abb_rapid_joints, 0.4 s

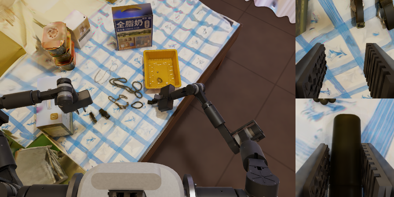R joints -53 75 50 -67 67 68 -61, 570 -81 23, 9 64 -77, 99 -13 0, 22. L joints 3 57 -1 -111 -88 90 -102, 438 295 201, -1 0 -100, 41 -91 0, 29. Camera -31 -48 1345, 43 1 -90, 1 -100 0
T_ROB_R: MoveAbsJ [-53.0,75.0,50.3,-67.0,67.1,68.1,-60.9], vmax, fine, tool0;
T_ROB_R: g_MoveTo 22.4;
T_ROB_L: MoveAbsJ [3.1,57.0,-0.6,-110.9,-87.6,89.9,-101.8], vmax, fine, tool0;
T_ROB_L: g_MoveTo 29.3;

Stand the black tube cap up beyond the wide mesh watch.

T_ROB_R: MoveAbsJ [-52.4,74.8,50.3,-68.5,67.0,69.1,-59.4], vmax, fine, tool0;
T_ROB_R: g_MoveTo 16.8;
T_ROB_L: MoveAbsJ [3.0,57.5,-0.5,-110.5,-87.7,89.9,-101.6], vmax, fine, tool0;
T_ROB_L: g_MoveTo 29.9;
